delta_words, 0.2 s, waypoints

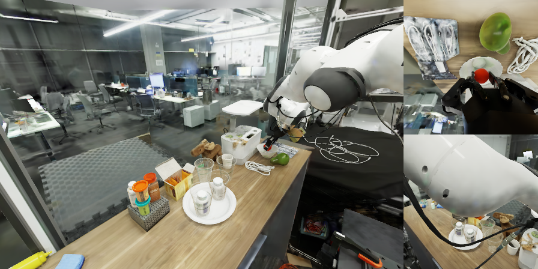R 371 476 867, -29 91 29, -70 0 -71, 39. Camera 541, -2 40 92, 100 5 0

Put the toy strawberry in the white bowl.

R left 6 down 11 away 6 ccw 1 close 39
